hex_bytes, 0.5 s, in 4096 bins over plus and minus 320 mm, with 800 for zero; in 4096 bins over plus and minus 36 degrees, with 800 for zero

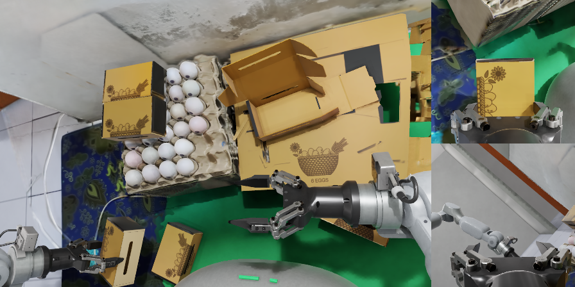R -203 556 37, -98 -22 2, -14 71 69, 97. L -614 781 -69, 37 93 7, 87 -32 -37, 87. Camera 974, -38 90 22, 92 39 0

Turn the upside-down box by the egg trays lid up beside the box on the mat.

80480080480380D7FF0007B76D9A22BDB5DC73F253
